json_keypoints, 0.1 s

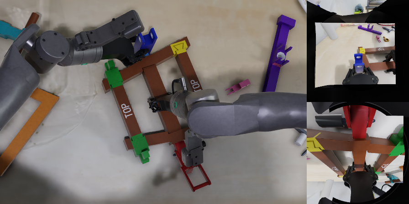R 392 26 18, 32 14 -94, -39 92 0, 34. L 513 82 56, 34 -80 -50, -92 -39 -1, 26. Camera 178 198 848, 24 -18 -96, 1 -98 18
{"right": {"points": [353.4, 9.5, 130.8, 402.4, 1.0, 18.3, 381.6, 50.8, 18.4]}, "left": {"points": [472.8, 177.8, 115.3, 492.2, 73.1, 55.4, 534.6, 90.9, 55.7]}}

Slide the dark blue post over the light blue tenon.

{"right": {"points": [353.5, 9.8, 130.8, 400.0, 6.7, 18.3, 384.0, 45.2, 18.4]}, "left": {"points": [463.6, 173.4, 114.2, 487.7, 70.8, 54.6, 518.8, 83.5, 54.6]}}
